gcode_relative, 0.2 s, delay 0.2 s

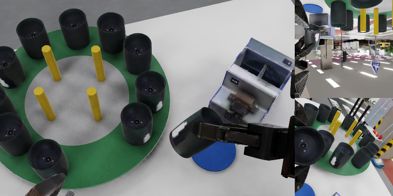R 419 -145 170, 57 64 -52, 19 -71 -67, 69. L 336 99 223, 65 -76 1, 0 1 100, 87. Camera 122 13 838, 49 -9 -87, -17 -98 0

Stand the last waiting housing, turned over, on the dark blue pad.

T1 G91 G1 X2.6 Y-13.6 Z-24.0 A-7.8 B-1.5 C1.3 S46.3
T2 G91 G1 X-1.7 Y3.8 Z-0.2 A0.0 B0.0 C0.0 S86.6
